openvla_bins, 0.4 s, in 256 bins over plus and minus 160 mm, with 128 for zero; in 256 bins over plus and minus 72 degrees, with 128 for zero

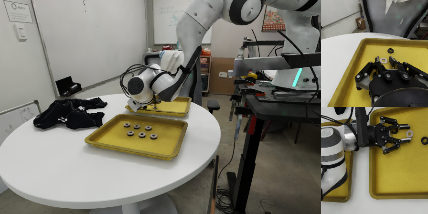R -52 -24 980, 13 17 98, 99 6 -14, 39. Camera 342, -1 -93 -36

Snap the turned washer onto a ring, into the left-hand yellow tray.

127 118 124 110 138 143 116
